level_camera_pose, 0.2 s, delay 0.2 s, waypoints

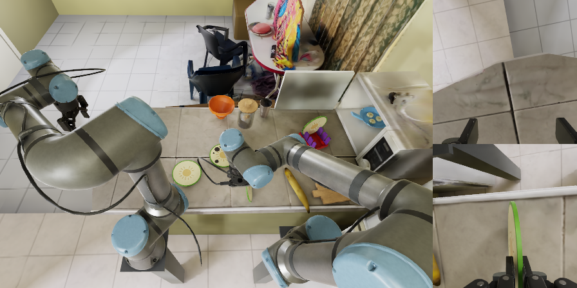R 135 877 427, 26 97 0, -97 26 3, 10. L -540 755 616, 0 100 0, 16 0 99, 79. Camera 997, 1 82 57, 100 -1 0
R534719357526597500403526503010 L365689404500600500516500599079

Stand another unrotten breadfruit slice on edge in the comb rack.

R536719358518598495406519527009 L365689404500600500516500599080
